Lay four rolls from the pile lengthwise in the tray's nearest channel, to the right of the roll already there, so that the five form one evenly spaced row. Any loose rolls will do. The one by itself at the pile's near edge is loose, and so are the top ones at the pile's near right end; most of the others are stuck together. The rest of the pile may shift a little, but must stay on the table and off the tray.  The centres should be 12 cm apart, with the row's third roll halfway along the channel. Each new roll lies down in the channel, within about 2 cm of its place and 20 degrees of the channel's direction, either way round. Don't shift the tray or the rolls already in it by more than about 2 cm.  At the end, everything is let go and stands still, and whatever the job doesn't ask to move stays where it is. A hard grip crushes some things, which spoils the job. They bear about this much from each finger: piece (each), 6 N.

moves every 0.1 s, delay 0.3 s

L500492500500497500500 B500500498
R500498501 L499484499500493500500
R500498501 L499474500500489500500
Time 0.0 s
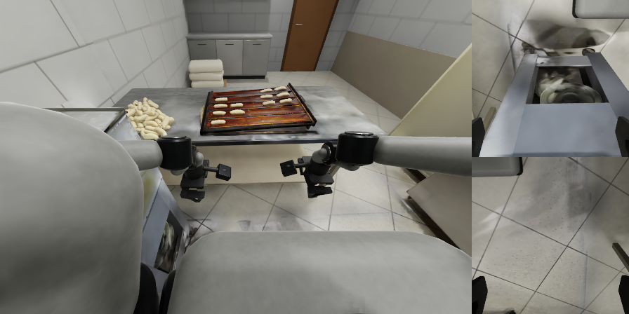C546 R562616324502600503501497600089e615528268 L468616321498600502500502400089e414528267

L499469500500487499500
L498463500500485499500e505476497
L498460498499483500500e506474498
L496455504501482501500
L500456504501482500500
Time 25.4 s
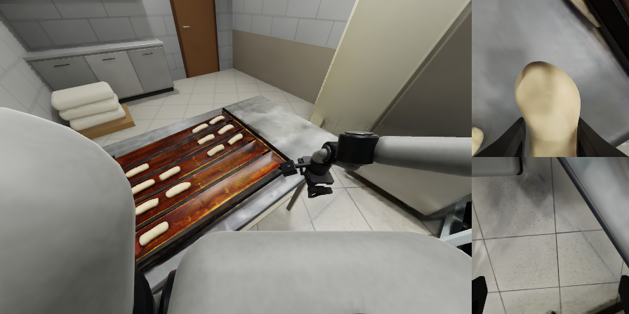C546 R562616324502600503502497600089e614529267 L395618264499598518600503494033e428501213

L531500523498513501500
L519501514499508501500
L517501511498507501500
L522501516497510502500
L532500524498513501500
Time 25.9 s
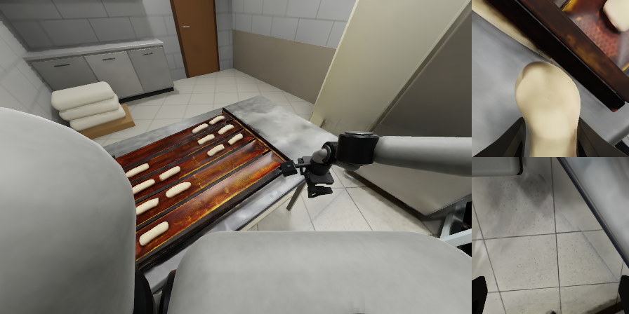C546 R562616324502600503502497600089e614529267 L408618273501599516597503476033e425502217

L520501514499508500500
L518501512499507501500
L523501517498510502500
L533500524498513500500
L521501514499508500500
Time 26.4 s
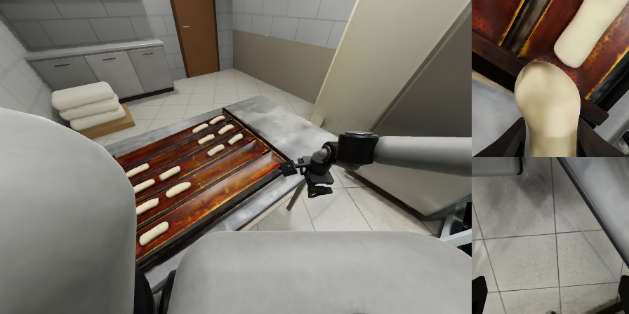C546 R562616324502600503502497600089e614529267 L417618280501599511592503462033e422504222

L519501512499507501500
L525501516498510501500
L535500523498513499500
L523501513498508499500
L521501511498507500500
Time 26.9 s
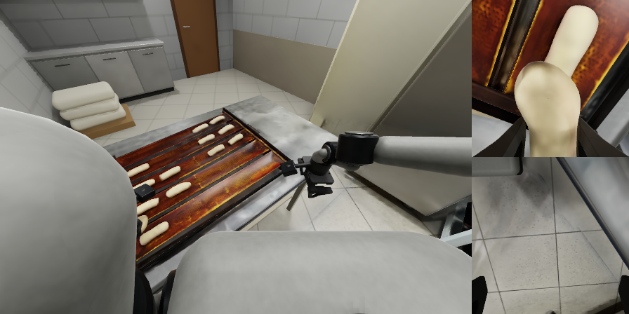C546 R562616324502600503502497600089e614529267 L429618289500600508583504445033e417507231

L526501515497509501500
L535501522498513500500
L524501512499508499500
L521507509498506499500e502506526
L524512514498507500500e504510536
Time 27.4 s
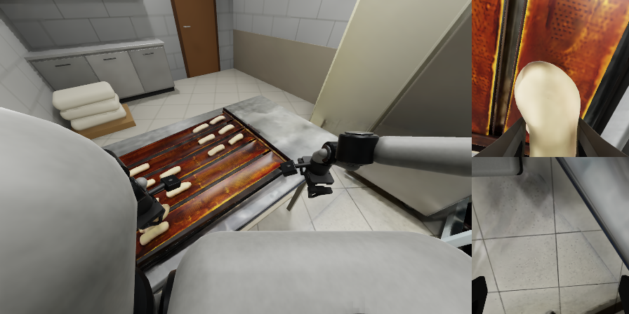C546 R562616324502600503502497600089e614529267 L442618299500600504572502431033e414512245

L529511521499510501500
L521506515500507500500
L510513506
L505517502499500500500
L507517502
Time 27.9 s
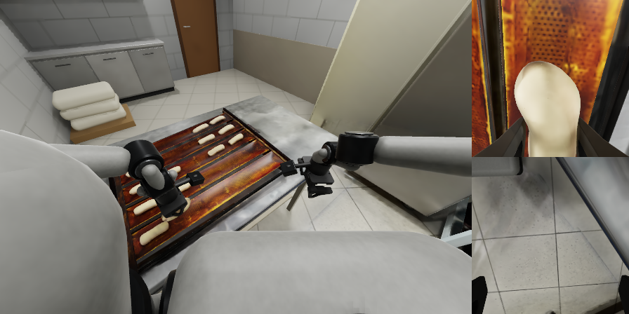C546 R562616324502600503502497600089e614529267 L454621306501600501562500421033e414518259

L509513502
L507511503500500499500
L506509503
L504508502
L504507502
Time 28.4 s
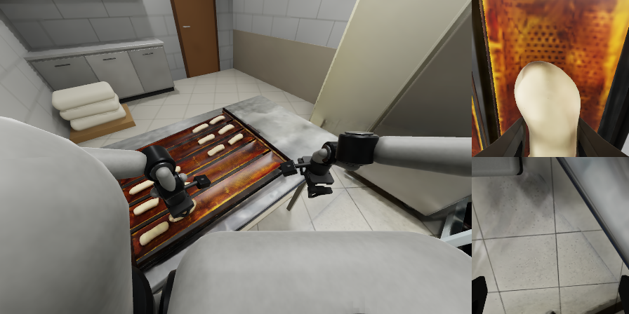C546 R562616324502600503502497600089e614529267 L455628306500600499562500421033e415522266

L504506502
L504506502500500500500
L504506502
L503504501
L501502500
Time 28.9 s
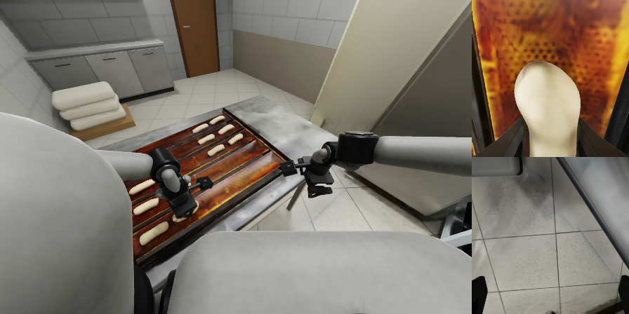C546 R562616324502600503502497600089e614529267 L456631307500600499561500421033e416525268

hold
hold
hold
L500501499501499499523
L500501499500499499523
L501501499500500500513
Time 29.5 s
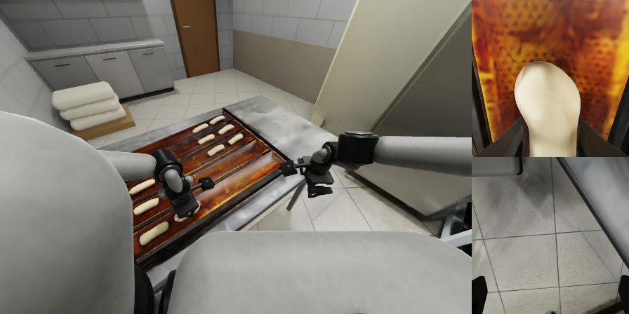C546 R562616324502600503502497600089e614529267 L457632308499600499561500421033e416526270

hold
hold
hold
hold
hold
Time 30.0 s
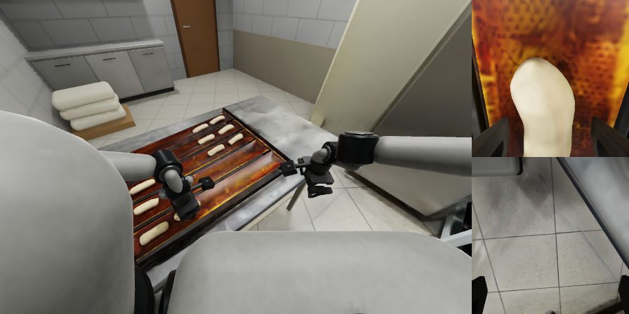C546 R562616324502600503502497600089e614529267 L457632308500600500561500421055e416525269

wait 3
L500489500
L500478500
L493467497
L485462493499501500500
L473472490499502502500
L466486485498503503500
L466493481497502502500
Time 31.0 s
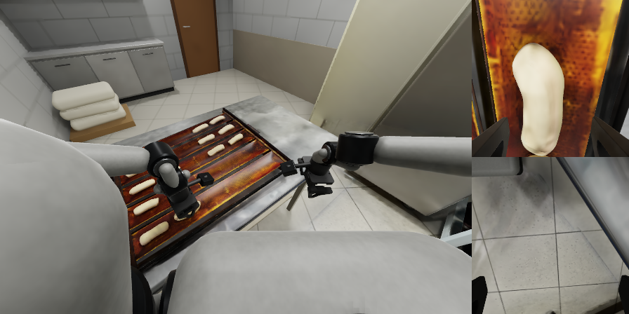C546 R562616324502600503502497600089e614529267 L457623307501600499561499421055e415521264

L480494490
L481494492500502500500
L476496486498504500500
L466495482498502502500
L478496491
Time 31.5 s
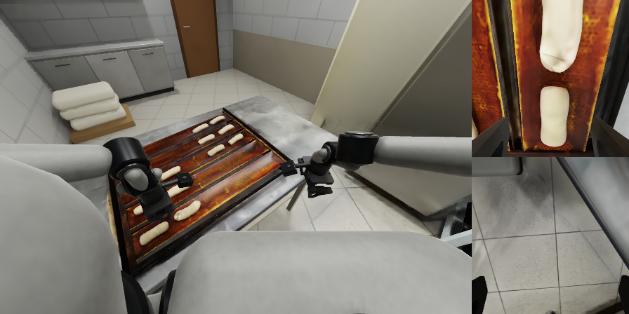C546 R562616324502600503502497600089e614529267 L442617301497600496558499419055e415512249

L478496490499502501500
L472496487498504501500
L463495483498502502500
L476496489
L478496489499501501500
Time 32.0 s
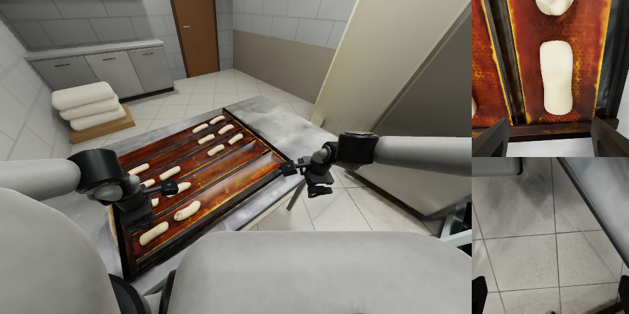C546 R562616324502600503502497600089e614529267 L429616293496600493552496415055e417509236

L473496485497503501500
L463495481497502502500
L476497487
L478497487498501501489
L473497485497503501489
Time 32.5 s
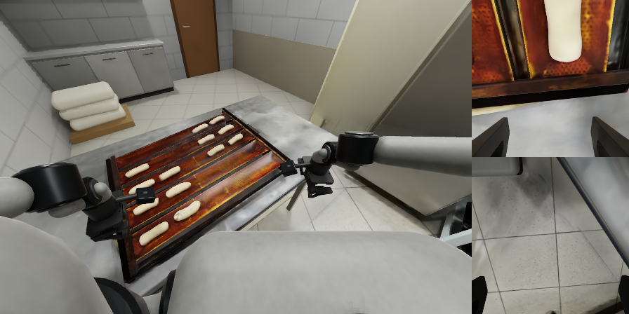C546 R562616324502600503502497600089e614529267 L415614287493599491549495413055e419508225

L464496480497502502495
L476497486
L478496487499502501500
L472496485498503501500
L463494481497502503500
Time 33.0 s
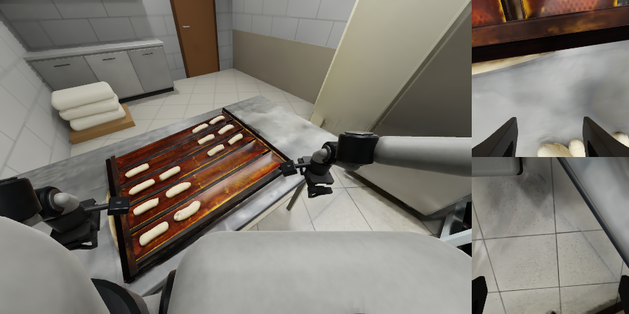C546 R562616324502600503502497600089e614529267 L402613279491599488548493412044e422507217

L475495489498502502500
L478496488498502501500
L472496484497503501500
L463494480497502503500
L477496486497502502500e501502496
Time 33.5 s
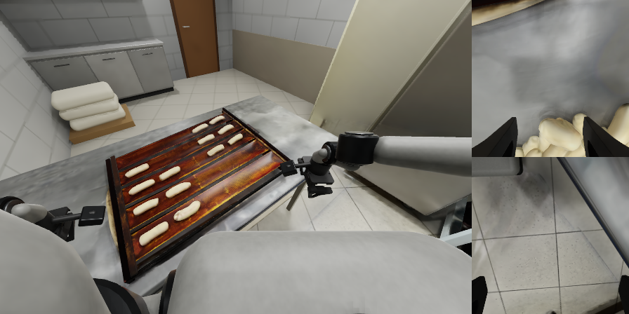C546 R562616324502600503502497600089e614529267 L391611274490599486542492410044e423507214

L478496487497502502500
L473496485497503501500
L466496482497503502500
L478497489498503502500
L478496492498503502500
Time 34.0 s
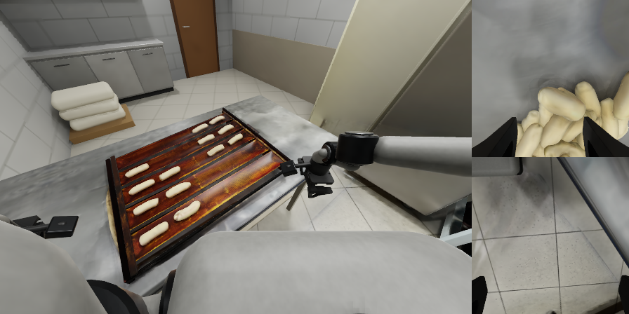C546 R562616324502600503502497600089e614529267 L378609267487598484541491409044e424507213

L472495489498504501500
L463494484497504503500
L478496490498503502500
L479497492498503501500
L472496489498504501500
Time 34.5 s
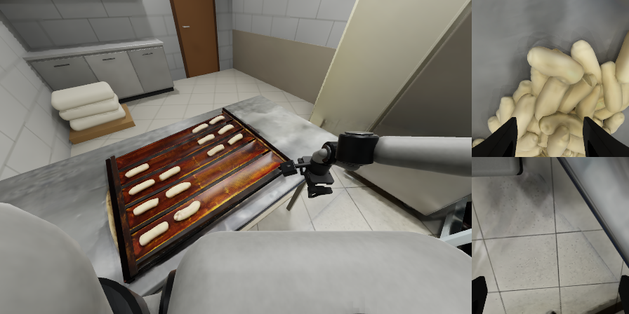C546 R562616324502600503502497600089e614529267 L362608258484597480537487408044e422507217

L467495485498503503500
L479497491498503502500
L483497494498503501500
L483497495498503501500
L483497493498502501500
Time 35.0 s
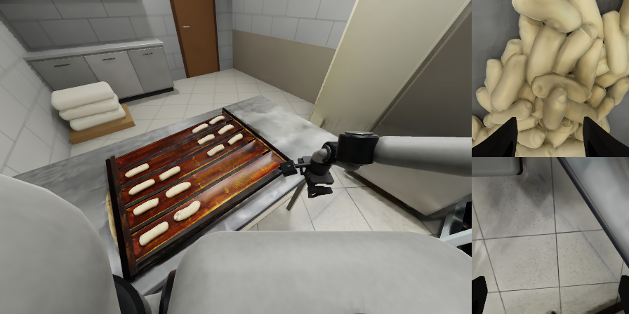C546 R562616324502600503502497600089e614529267 L350606252481596478534486407044e420507222

L487499495
L490498497499502501500
L492498499
L493499500
L494499499
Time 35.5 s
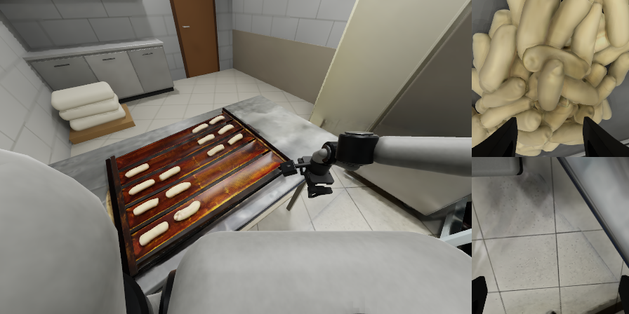C546 R562616324502600503502497600089e614529267 L343605248479595477532484407044e418508228

L495499499499502500500
L495498500
L494498500
L496499501
L498500501
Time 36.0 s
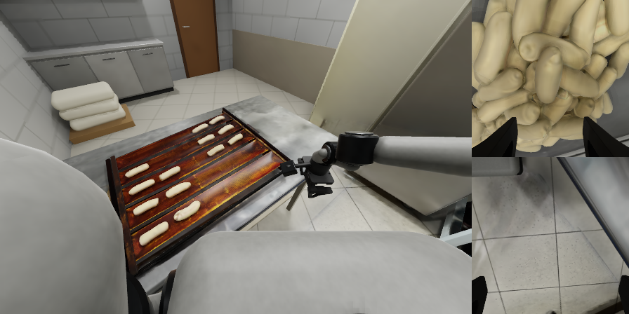C546 R562616324502600503502497600089e614529267 L340605247478595476531483406044e417508230

L500500502
L499499502
L499499502
L500499502
L500499502
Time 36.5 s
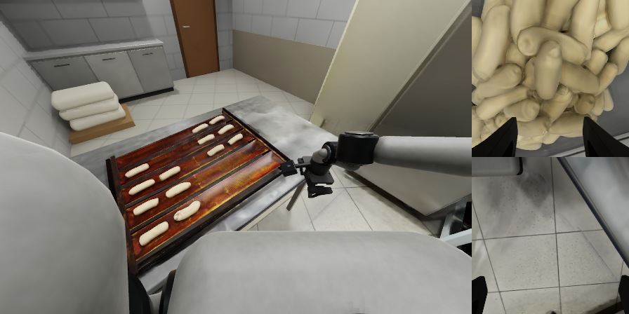C546 R562616324502600503502497600089e614529267 L339605247478595476530483406044e417509232

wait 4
L499509499
L498518498
L497529495499501500500
L496532490
L498524491
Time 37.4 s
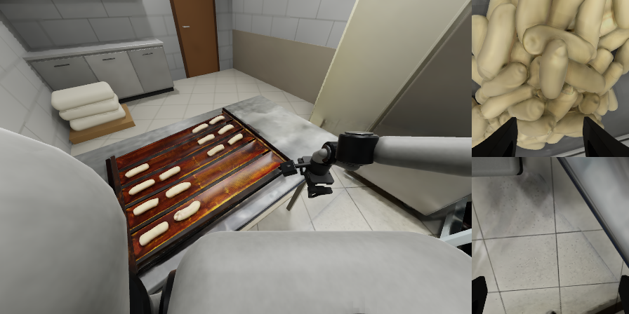C546 R562616324502600503502497600089e614529267 L338607248478595478530485406044e416510235

L498519492
L496516492
L497516491
L498514494
L498511495
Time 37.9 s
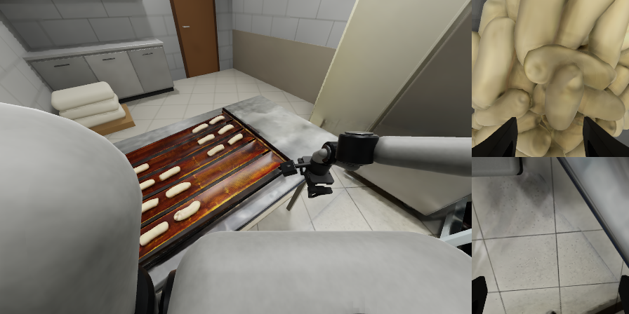C546 R562616324502600503502497600089e614529267 L336619246477595477529484406044e413517244

L499508496
L499506498
L498505499
L498505499
L498505498
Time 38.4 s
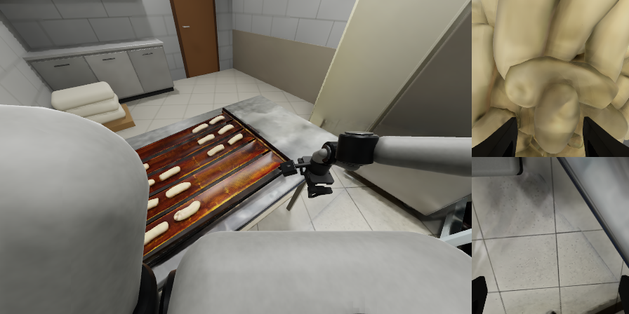C546 R562616324502600503502497600089e614529267 L336624244478594476529483406044e412522249

L499505498
L499503499
hold
hold
hold
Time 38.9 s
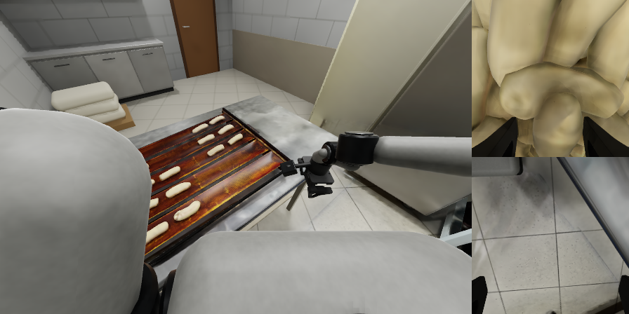C546 R562616324502600503502497600089e614529267 L336627243478594476529482406044e411524250

hold
L500499498
L501499497
L501499497500500500483
L501500498500500500483
L500500499500500500492
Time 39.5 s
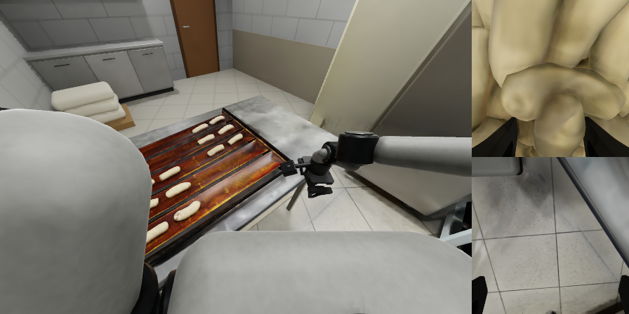C546 R562616324502600503502497600089e614529267 L335627243477595476529483406044e411524251

hold
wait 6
L500493500
L499487500
L499479500
L499475495
